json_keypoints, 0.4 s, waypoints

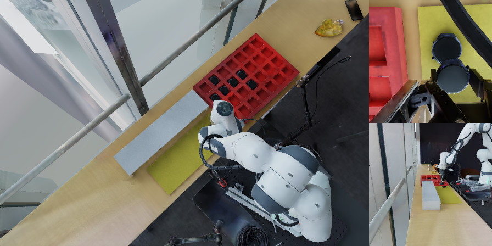R 507 -19 65, 2 -2 -100, 1 100 -2, 48. Camera 341 362 1466, 20 -19 -96, -67 -74 1
{"arm": {"points": [504.6, -15.7, 185.1, 506.5, -52.7, 66.0, 507.3, 15.6, 64.4]}}

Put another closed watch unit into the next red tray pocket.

{"arm": {"points": [554.0, -183.9, 203.8, 554.3, -198.4, 83.9, 553.6, -170.7, 83.7]}}
